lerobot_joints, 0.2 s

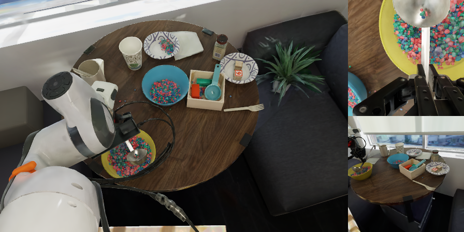R joints 8 -29 7 -159 -13 134 -6, 369 57 103, 11 -19 -98, -45 87 -22, 12. Camera 51 -113 861, 45 1 -89, 1 -100 0
{"j1.pos": 7.9, "j2.pos": -29.2, "j3.pos": 7.1, "j4.pos": -159.0, "j5.pos": -12.6, "j6.pos": 133.7, "j7.pos": -5.5, "grip.pos": 13}

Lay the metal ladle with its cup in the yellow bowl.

{"j1.pos": 8.1, "j2.pos": -27.4, "j3.pos": 7.3, "j4.pos": -161.5, "j5.pos": -12.3, "j6.pos": 138.0, "j7.pos": -4.2, "grip.pos": 0}
